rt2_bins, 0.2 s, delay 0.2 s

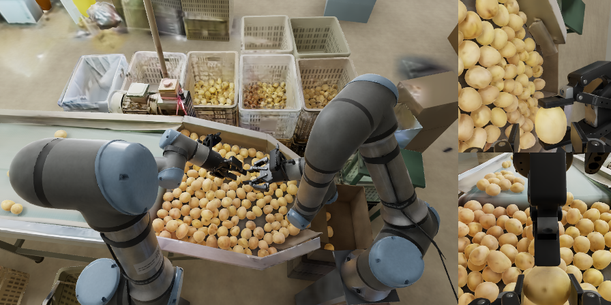R 362 -33 57, 15 88 -46, 98 -18 -1, 46. L 367 -8 70, -14 -76 -64, -11 -63 77, 56. Camera -123 36 950, 56 -1 -83, -6 -100 -3

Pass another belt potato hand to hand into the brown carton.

0 118 82 120 109 135 129 239 122 161 136 146 127 133 92
